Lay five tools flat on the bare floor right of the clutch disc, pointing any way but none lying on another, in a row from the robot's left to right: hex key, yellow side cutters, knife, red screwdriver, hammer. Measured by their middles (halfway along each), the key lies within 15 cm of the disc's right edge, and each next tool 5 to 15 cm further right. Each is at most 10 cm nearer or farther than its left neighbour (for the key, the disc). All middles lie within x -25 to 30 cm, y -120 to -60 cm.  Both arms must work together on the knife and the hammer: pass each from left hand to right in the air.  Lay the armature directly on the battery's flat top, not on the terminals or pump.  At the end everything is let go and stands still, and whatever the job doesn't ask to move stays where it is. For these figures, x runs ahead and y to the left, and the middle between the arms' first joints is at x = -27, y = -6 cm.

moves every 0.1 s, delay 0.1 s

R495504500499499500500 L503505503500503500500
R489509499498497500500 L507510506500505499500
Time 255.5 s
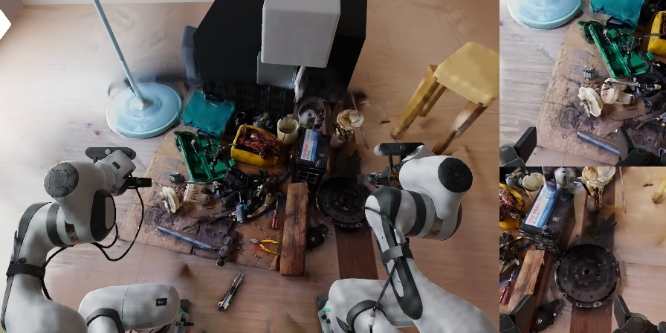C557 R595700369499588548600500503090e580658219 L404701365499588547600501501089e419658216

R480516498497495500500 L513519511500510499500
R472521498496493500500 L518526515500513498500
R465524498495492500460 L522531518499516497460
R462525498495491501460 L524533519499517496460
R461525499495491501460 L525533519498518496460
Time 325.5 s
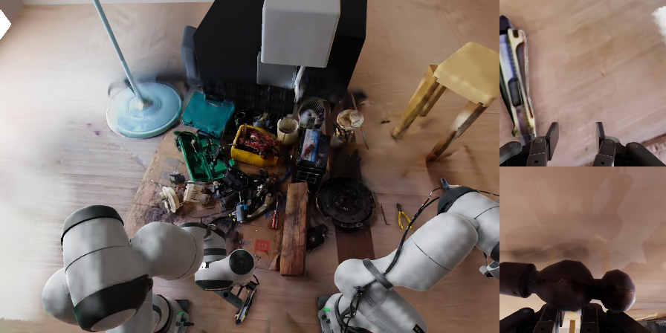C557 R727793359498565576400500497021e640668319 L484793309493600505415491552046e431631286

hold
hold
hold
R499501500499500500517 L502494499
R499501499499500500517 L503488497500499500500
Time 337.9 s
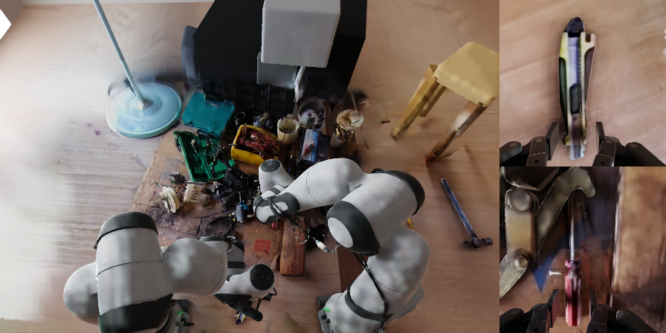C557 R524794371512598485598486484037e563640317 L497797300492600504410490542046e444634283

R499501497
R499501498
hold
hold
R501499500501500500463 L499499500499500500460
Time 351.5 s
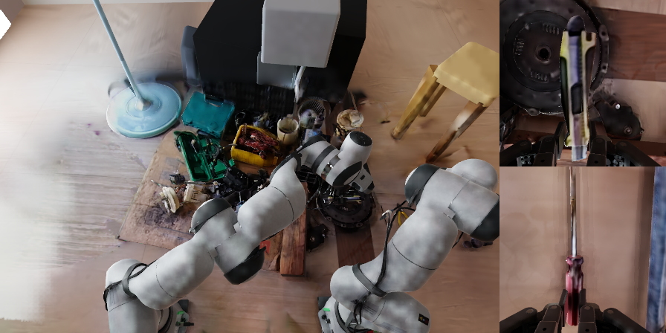C557 R703795367514598488599486502016e617654328 L578758378499600492501492400030e483676312

hold
hold
hold
R500500500499499500522
R500500500499499500522
R500500500499499500522
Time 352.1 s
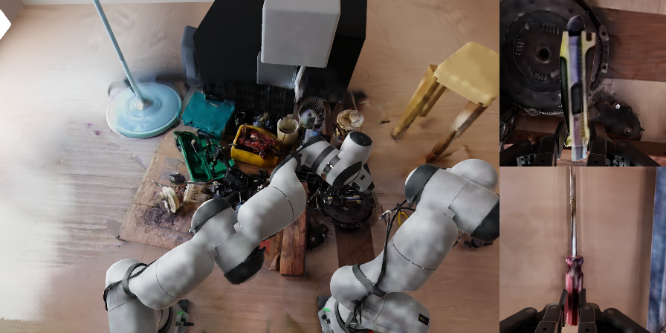C557 R702795367514598488599486502021e617654328 L578758378499600492501492400030e483676312

R501500499499500500510
hold
hold
hold
hold
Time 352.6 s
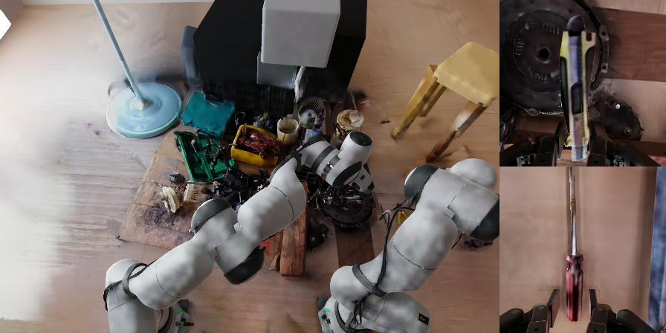C557 R702795367514598488599486502037e616654328 L578758378499600492501492400030e483676312

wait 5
R501494501
R501487501
R498476501501498500500
R495466501502497500500
R487462502504494501500
R478461501506491501500
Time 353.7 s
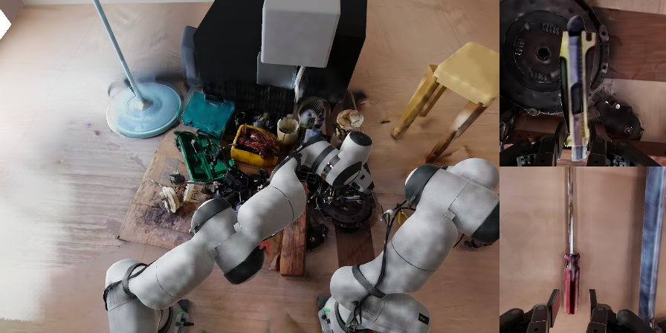C557 R703790368514598489599486504037e615651326 L578758378499600492501492400030e483676312

R469466500508488502528
R462470500509486502528
R457476502511484503526
R456479504512482503513
R456482505514482504500
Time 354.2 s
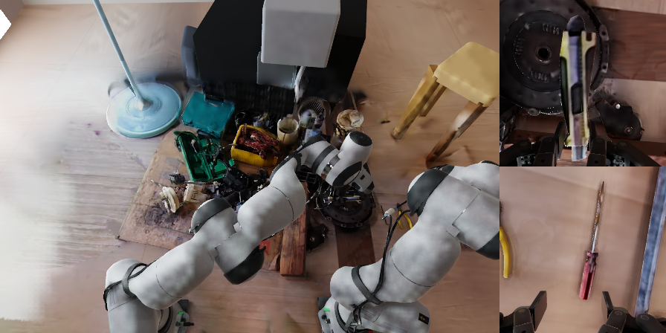C557 R692778369512599499597488521065e608642314 L578758378499600492501492400030e483676312

R457482505514482504500
R459482505514483505500
R460481505514483505500
R460481505514483505500
R461481504513483505500
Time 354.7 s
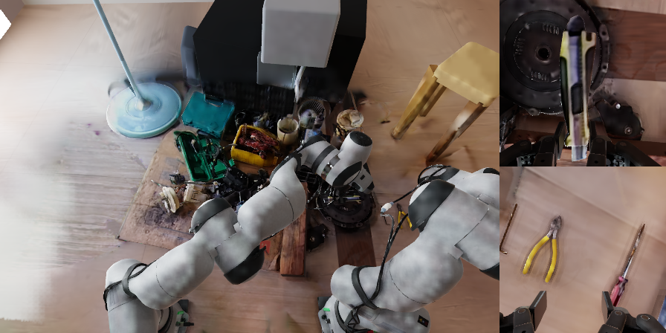C557 R679773371503599513591492541065e603636304 L578758378499600492501492400030e483676312

R460481503512483506500
R459481504511483507500
R460480504511483507500
R461480504511483507500
R461480504511483508500
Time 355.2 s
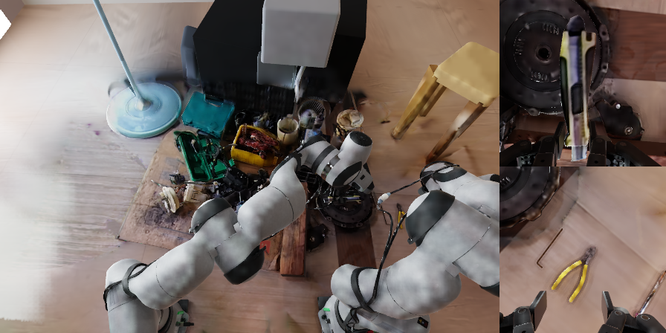C557 R664767373489597524579494561065e598633297 L578758378499600492501492400030e483676312

R461481504510483508500
R461481505510484509500
R462481506510484509500
R462481507509484509500
R463481508509483509500
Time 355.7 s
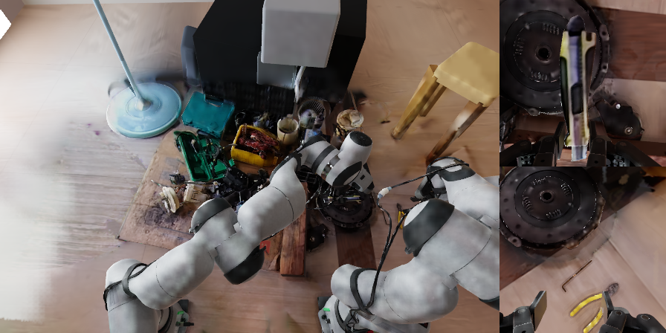C557 R648761374469591527561497579065e595631291 L578758378499600492501492400030e483676312

R463480509508483509500
R464480512508483510500
R464480514508484510500
R464481515507484510500
R465481515507484511500
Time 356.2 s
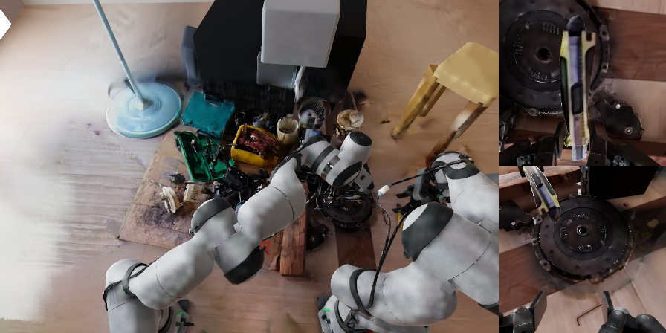C557 R635755373453585523543499591065e594631290 L578758378499600492501492400030e483676312

R465482515506483511500
R466483516506483511500
R467486516505483511500
R466491517504484511500
R466496518503485511500
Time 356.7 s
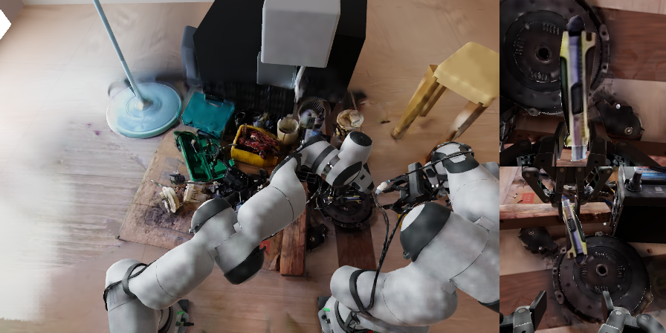C557 R620747374437576513520500598065e593631291 L578758378499600492501492400030e483676312

R466503518502487510500
R465508518501488509500
R466513517501491507500
R468516516502493506500
R477514514502496505500
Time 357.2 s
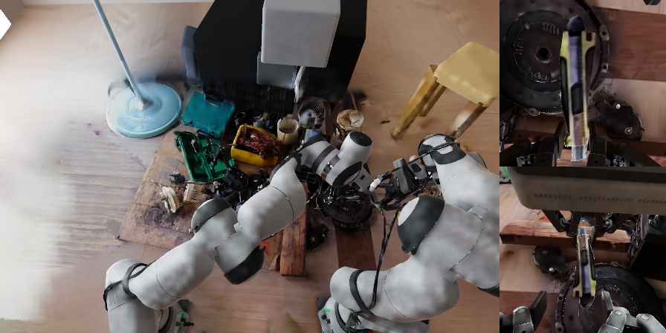C557 R605748375428569499500501600065e594632296 L578758378499600492501492400030e483676312

R482514512502499504500
R485514511502501503500
R486514510502502502500
R489513510502502501500
R490514510502502501500
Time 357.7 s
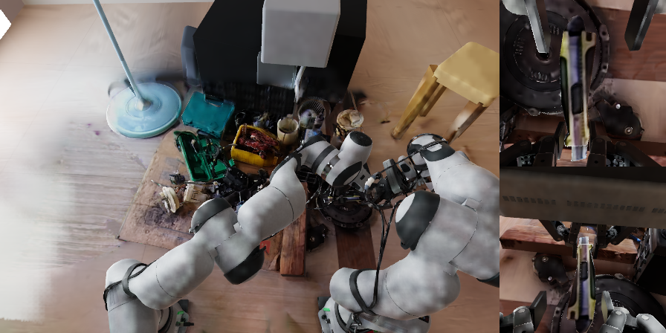C557 R599750376426567496497502600065e595633299 L578758378499600492501492400030e483676312

R492514511503503500500
R492515511503503500500
R492515510503503500500
R492514510502503500500
R493514510502503500500
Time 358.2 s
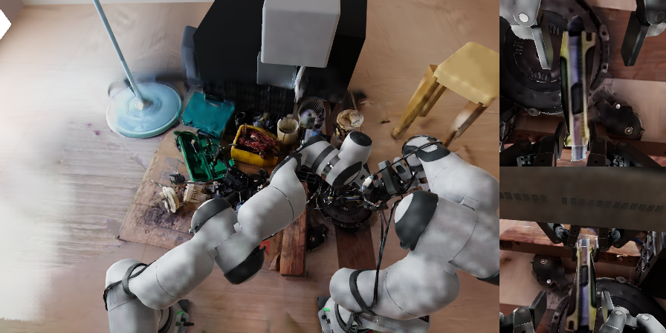C557 R596753376426567496496502600065e594633300 L578758378499600492501492400030e483676312

R495512511502503500500
R497511511502503500500
R498510511503503500500
R499509511503503500500
R499509511503504500500
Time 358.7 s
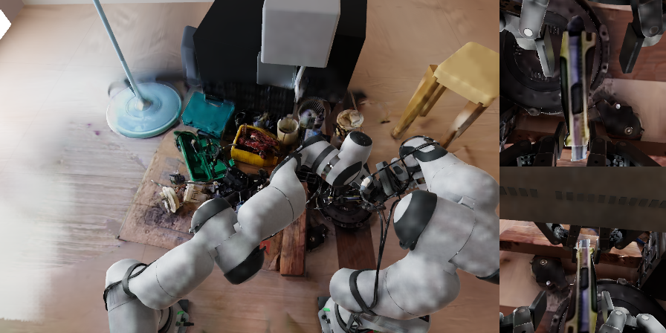C557 R595754376426567496496502600065e594633300 L578758378499600492501492400030e483676312

R499509510502504500500
R499508507502503500500
R500505504
R500502502
R501500501
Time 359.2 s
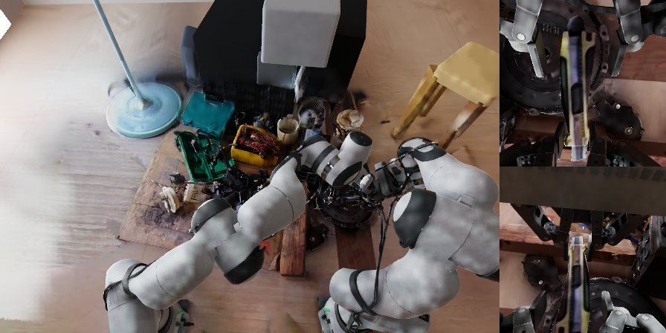C557 R594756378426567499499500600065e595633301 L578758378499600492501492400030e483676312

R501498500500500500460
R501498500500500500460
R501498500500500500460
R501498500500500500460
R501498500500500500464
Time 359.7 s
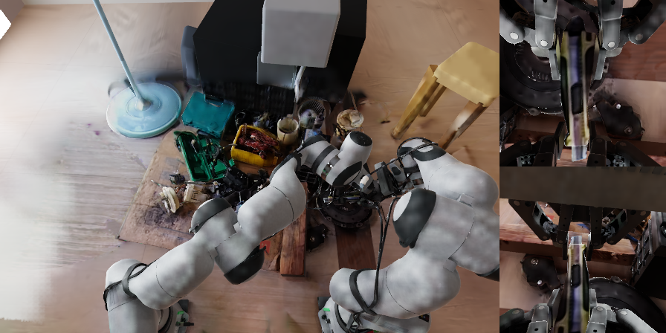C557 R594756378426567500499500600036e595633302 L578758378499600492501492400030e483676312

R501498500500500500464
R501498500500500500464
R501498500
R501498500
hold
